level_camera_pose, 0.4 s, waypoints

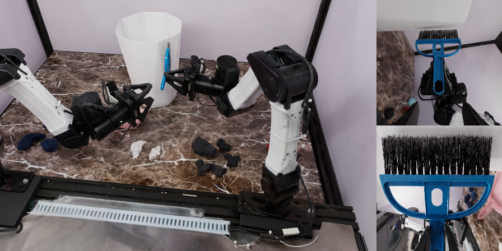R -62 551 792, -96 -6 28, -2 99 14, 17. L -114 558 718, 69 -10 72, 2 -99 -16, 52. Camera 767, 0 69 72, 100 0 0
R485638448404494528498599514017 L471639429569490572502401484052

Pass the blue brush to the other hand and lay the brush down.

R485638448404495528498599513000 L480639439569491571502401486052
